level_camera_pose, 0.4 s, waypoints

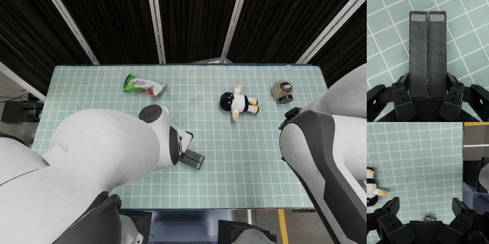R 299 556 157, -1 100 -2, -11 -2 -99, 85. L -15 819 192, 22 97 -10, -42 0 -91, 57. Camera 859, 1 93 37, 100 -1 0
R575639289499600498489498401085 L496705298522597490458500409057

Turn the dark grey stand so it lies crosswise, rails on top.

L508706307524597498493499400017
